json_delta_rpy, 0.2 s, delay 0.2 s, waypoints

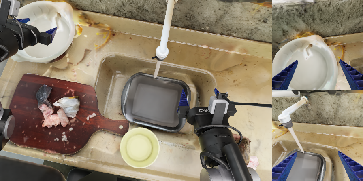R 411 -346 294, 89 24 -39, 24 -97 -5, 103. L 535 213 307, 80 -15 -59, -16 -99 3, 103. Camera 198 -178 962, 26 4 -97, 20 -98 1

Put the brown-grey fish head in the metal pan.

{"right": {"position": {"x": -64.6, "y": -84.4, "z": -20.0}, "rotation": {"roll": -1.2, "pitch": 28.6, "yaw": -7.6}}}
